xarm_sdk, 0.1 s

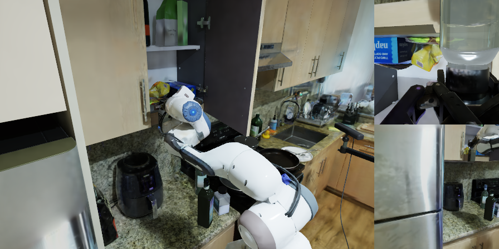R 577 -10 718, 93 -31 -21, 32 95 0, 53. Camera -249 560 1019, 70 -61 -38, -65 -76 0
arm.set_servo_cartesian([577.5, -10.2, 718.3, -179.3, 78.0, 162.0])
arm.set_gripper_position(512)

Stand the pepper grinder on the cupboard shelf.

arm.set_servo_cartesian([591.9, -22.6, 772.5, -179.5, 77.6, 165.9])
arm.set_gripper_position(122)
